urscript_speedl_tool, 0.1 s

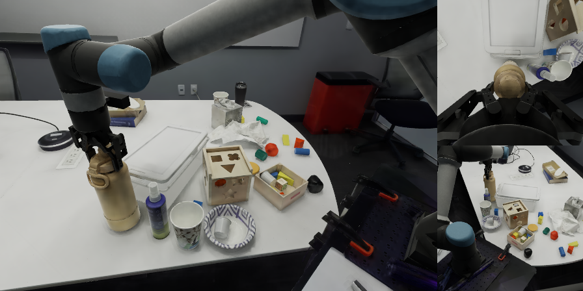R -271 361 446, 0 100 0, 94 0 -34, 69. Camera 590, 2 56 83, 100 -4 0

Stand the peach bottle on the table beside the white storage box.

speedl(in_tool([0.000, 0.000, 0.000, 0.00, 0.00, 0.00]), a=5)
rq_move(168)
